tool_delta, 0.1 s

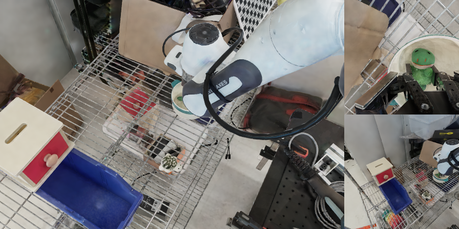R 57 823 595, -5 98 19, 21 20 -96, 34. Camera 847, 0 84 54, 100 0 0

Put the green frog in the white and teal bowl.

R500501500500500500471
